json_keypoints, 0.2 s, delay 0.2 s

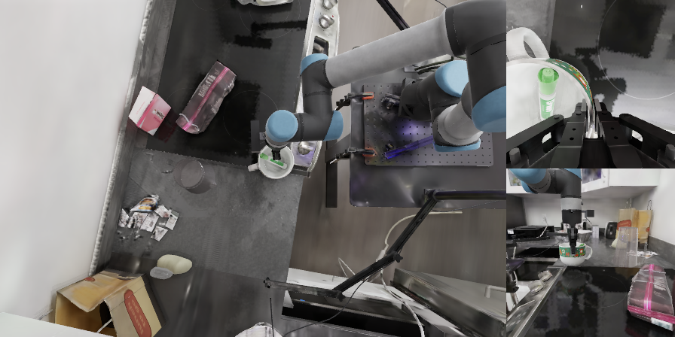R 486 249 104, 0 -1 -100, 20 -98 1, 6. Camera 523 440 1186, 2 -9 -100, -99 -17 0
{"arm": {"points": [485.8, 249.3, 224.5, 482.9, 261.3, 104.4, 488.2, 235.7, 104.5]}}

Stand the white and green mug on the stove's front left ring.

{"arm": {"points": [490.4, 248.5, 225.1, 487.3, 257.3, 105.0, 493.5, 238.3, 105.1]}}
